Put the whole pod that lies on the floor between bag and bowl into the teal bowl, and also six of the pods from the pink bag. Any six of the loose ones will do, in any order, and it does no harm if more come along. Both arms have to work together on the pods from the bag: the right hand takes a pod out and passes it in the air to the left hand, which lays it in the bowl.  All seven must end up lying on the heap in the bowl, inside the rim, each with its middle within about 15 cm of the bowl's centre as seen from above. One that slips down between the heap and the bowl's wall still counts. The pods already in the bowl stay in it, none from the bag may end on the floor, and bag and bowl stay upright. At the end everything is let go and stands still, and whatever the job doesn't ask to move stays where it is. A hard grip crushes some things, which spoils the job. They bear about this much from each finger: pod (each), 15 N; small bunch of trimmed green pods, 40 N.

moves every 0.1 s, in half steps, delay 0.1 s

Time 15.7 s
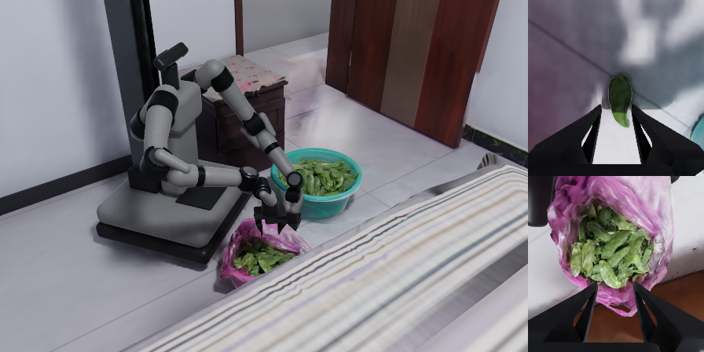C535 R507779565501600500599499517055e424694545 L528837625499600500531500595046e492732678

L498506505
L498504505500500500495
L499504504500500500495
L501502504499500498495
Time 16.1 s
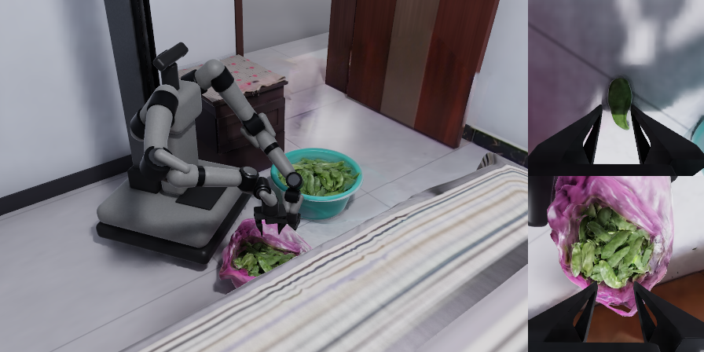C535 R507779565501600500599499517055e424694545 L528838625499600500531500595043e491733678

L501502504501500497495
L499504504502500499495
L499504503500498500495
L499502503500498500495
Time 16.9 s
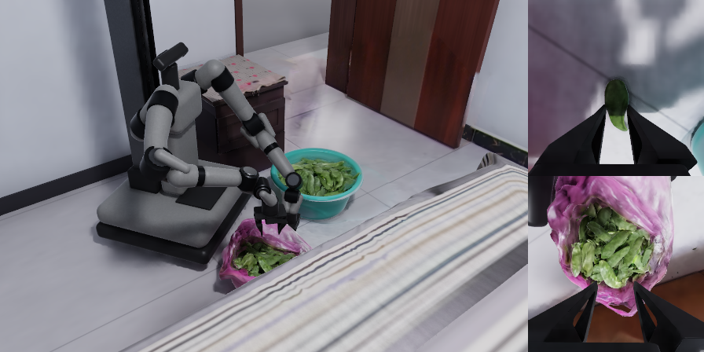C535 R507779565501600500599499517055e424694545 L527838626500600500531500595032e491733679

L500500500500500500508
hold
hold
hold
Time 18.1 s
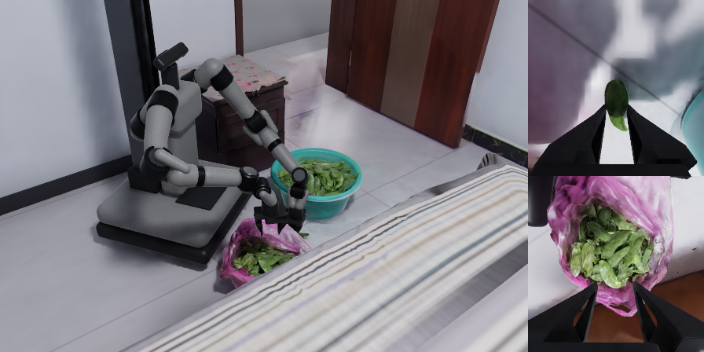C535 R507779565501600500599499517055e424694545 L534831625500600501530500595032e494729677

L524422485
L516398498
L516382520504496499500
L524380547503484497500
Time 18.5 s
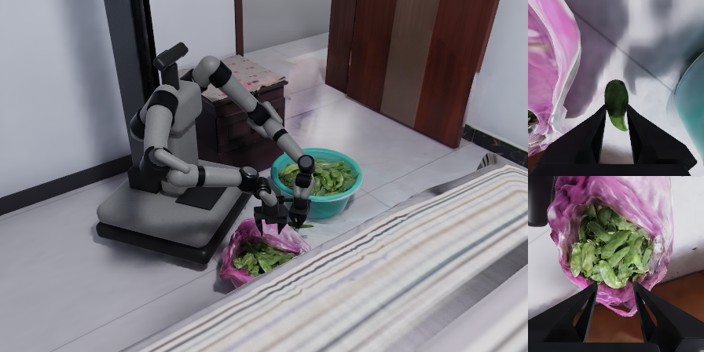C535 R507779565501600500599499517055e424694545 L536817620498600499531502595032e497722680

L532386565503476497500
R502512489496488508508 L534398588505472496500
R504522477492478514508 L534402592505468496500
R504526471489472517505 L533418603504466499500
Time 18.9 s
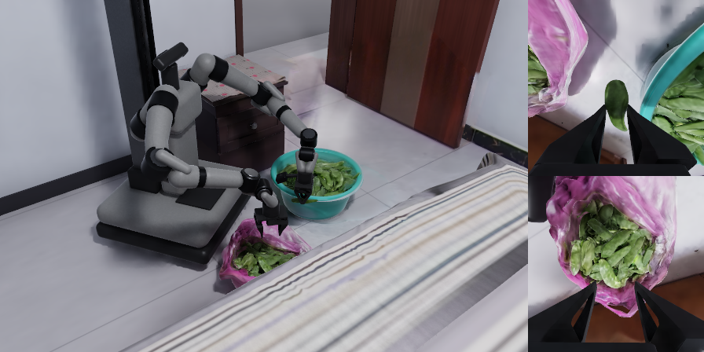C535 R508781563498600498598502522060e425695546 L541791631499600499515501599032e499708699

R505528473492470518500 L539432611504466499500
R505530473492470520500 L540464628504468499500
R505530473492472520500 L538488633504470499500
R506530475492472520500 L536504627500470500500
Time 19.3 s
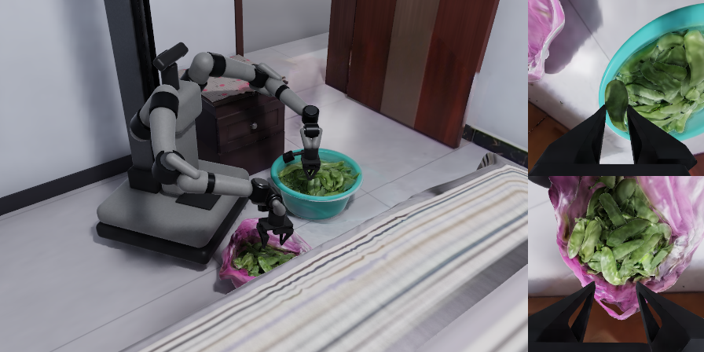C535 R509786556487599490590516541062e433700548 L548779654500600501493499600032e495696714

R505530473493472522500 L535508624498470501500
R503526478494476519500 L535508619500472500500
R503522486497480516500e544504527 L531508612500474500500
R501510496499488509500e530492519 L522504577498482501500
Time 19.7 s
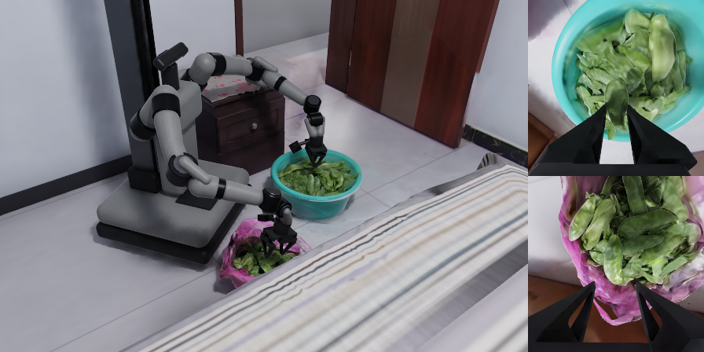C535 R510792550477596483578529555062e441704553 L555780678500600501473499596032e491693722

R504498501 L516504554498486501500
R512492504 L508502523498494501500
R510496503 L501502504
R506500504
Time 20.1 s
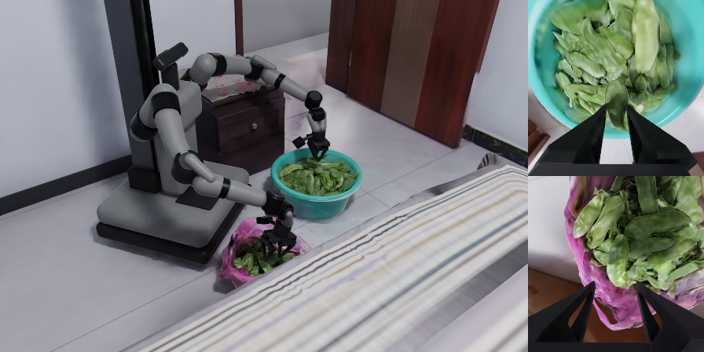C535 R509793549474595481575533557062e444703555 L558781687500600501466499594032e490693724

R505500502
R503500501
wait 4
R493520498504496494495 L499518498
R485538495509492488495 L499538498
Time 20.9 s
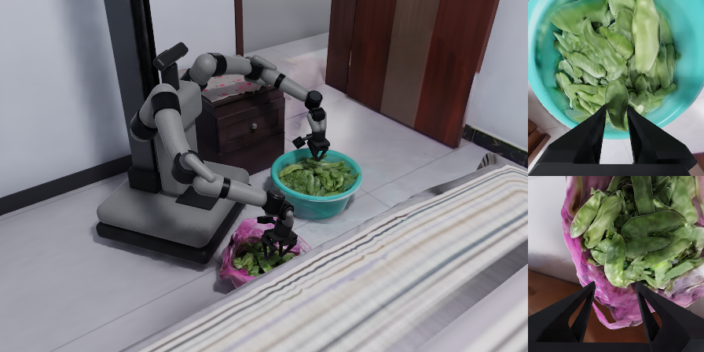C535 R510793550476595482576530558062e443704555 L558781687500600500465500594032e490694723

R475548490507494491495 L498550501
R471550485503496497500 L495550493498500501500
R480542492 L499532492
R485536495 L501518497
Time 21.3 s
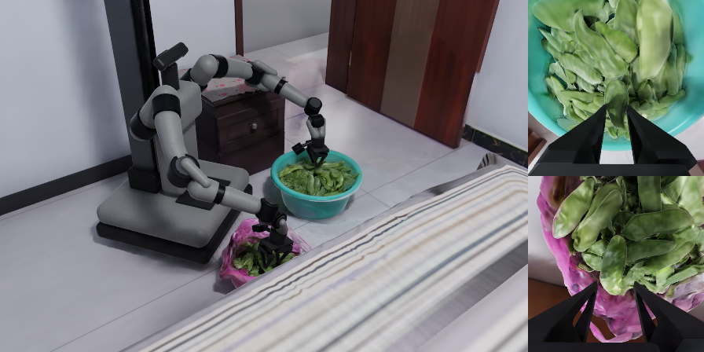C535 R508801549484598485575522562056e441706553 L557790688499600499465500594032e491698722

R490528495 L504510499
R492520496 L503508497
R496514499 L501506497501502497516
R495512498 L501504497502502499516
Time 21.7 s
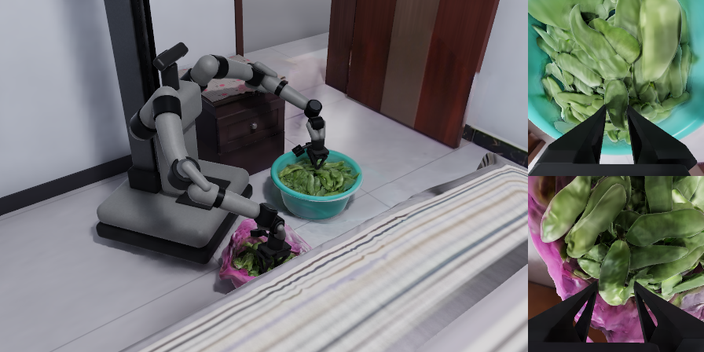C535 R507805548483597485575522563056e441709554 L558792688500600499465501594034e491699722

R495512498 L500502500502500499510
R495510498
R496506499500500500495 L500498500
R496504499500500500495
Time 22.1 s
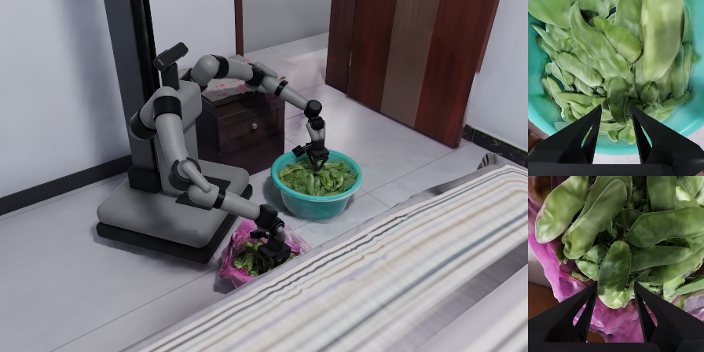C535 R507807548484598485575522563055e441709554 L558792687500600499465501594046e491699722

R495504498500500500495 L499478498
R493504498501500502495 L498458501
R493504498501500502495 L497438497
R495502498 L497432503
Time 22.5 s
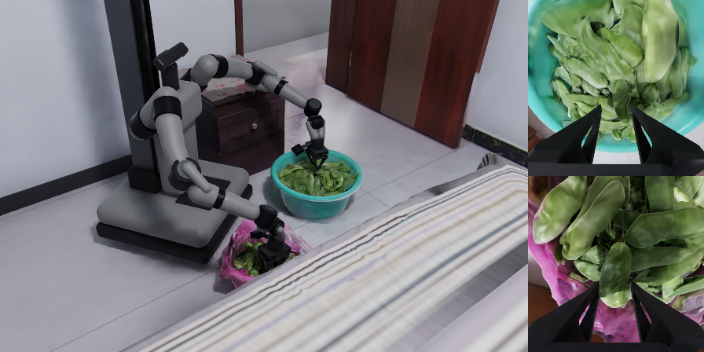C535 R507807548484598486575521563046e441710554 L557787685499600499466501594046e490697723

R497502499498500501495 L486432497
L483432494
R497500497 L485446495
L492460501
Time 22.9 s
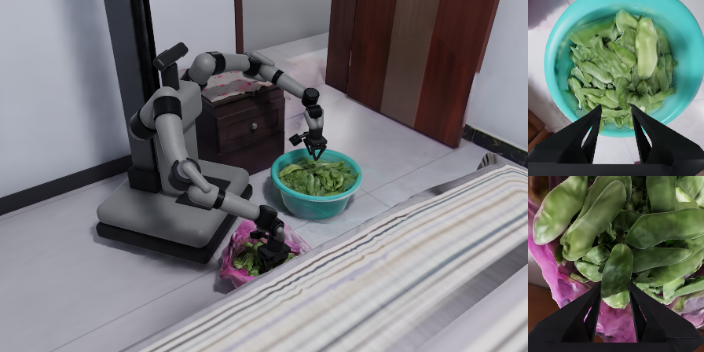C535 R506807548484598486575522563040e441710554 L554775683500600499466501594046e488689726

L495480504
L496494506
R498500501500500500495 L498500505
R498500501500500500495 L498500505
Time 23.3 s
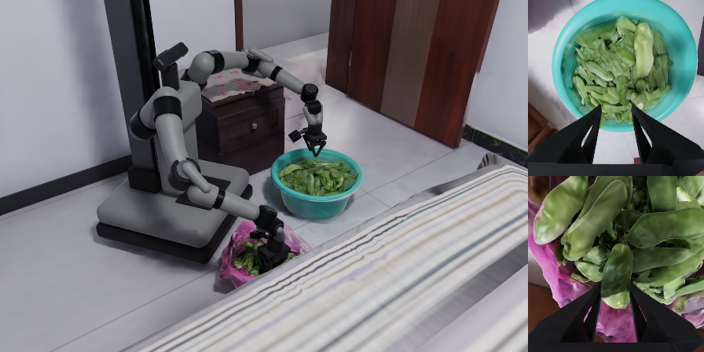C535 R506807548484598485575522563040e441710554 L554771682501600499466501594046e486686727

R499502498500500500495 L498500505
R499502498500500500508 L498498505
L499500504
hold
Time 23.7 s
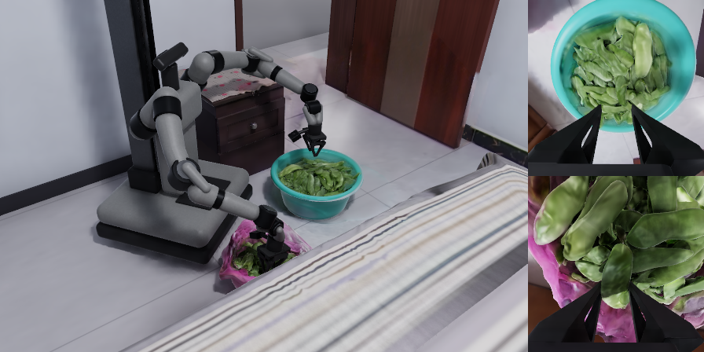C535 R506807548484598485575522563039e441710554 L553771683500600499466501594046e486686727

hold
hold
R503480503 L488488473489500506514
R504460505 L476476445478498515514
R505434502 L466464425471498519508
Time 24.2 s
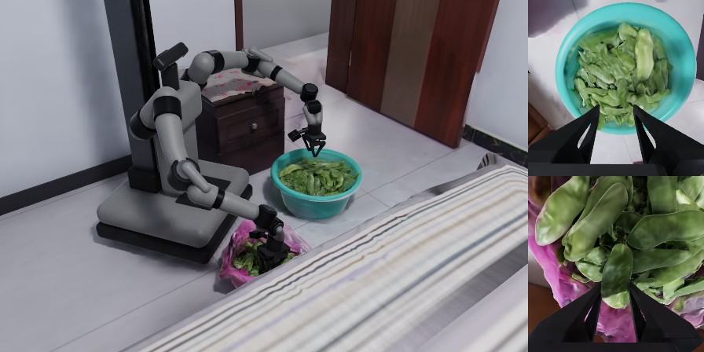C535 R506806549484598486574521564039e440708553 L551770680497600495464504593055e486686727

R510414498500502500500 L463460416467498521500
R510410509515514484500 L462458407465498521500
R505418524531524469500 L459460404465498521500
R498430529544532463500 L459460404466498523500
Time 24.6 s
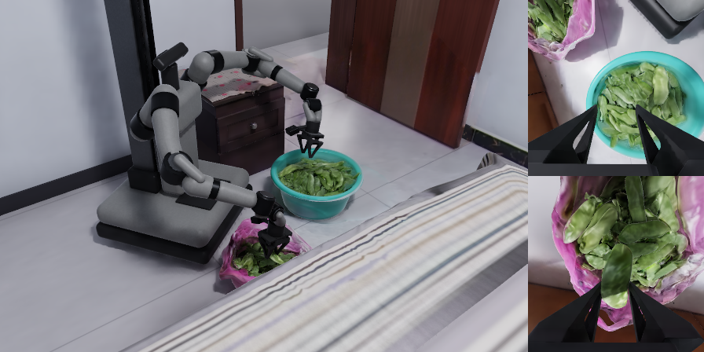C535 R508791553491599495578510561039e435700550 L544762664482594472459519589059e487686727

R496438529548534463500 L459460404464498524500
R497442533553532466500 L457464405466500523500
R498442535557532469500 L455468406466500523500
R499444532557532470500 L455470401467498525500
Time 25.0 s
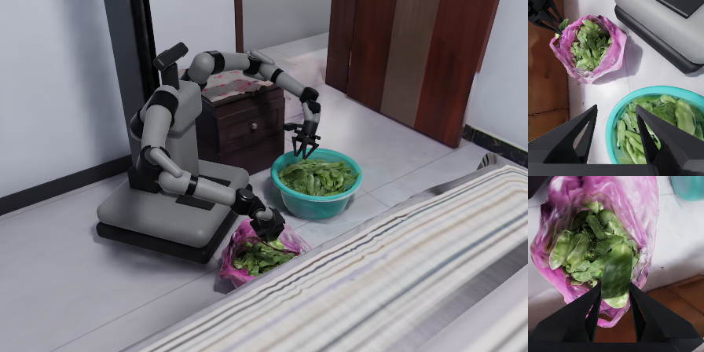C535 R508778560519594529588471538039e420693545 L535754646468581451453532583059e488688725

R501446532558528472500 L457472401467496525500
R502452529561526474500 L457474399466498523500
R503454526563526475500 L455476399466498523500
R503456525564524477500 L455478399468498522500
